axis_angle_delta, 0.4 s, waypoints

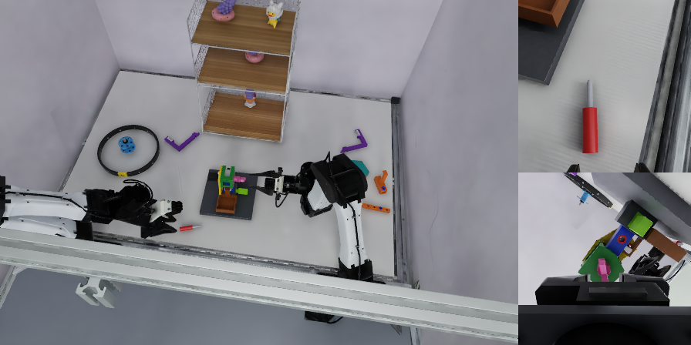R 268 -68 107, -5 100 0, -83 -4 -56, 34. L 98 151 68, 18 -66 -73, -96 -29 2, 32. Camera -390 -180 1202, 53 7 -84, 15 -99 1

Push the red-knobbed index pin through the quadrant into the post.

right gripper: 3.4
left position: 0.4 1.7 -1.9; rotation: 0.79 0.00 0.62 4.9; gripper: 3.2
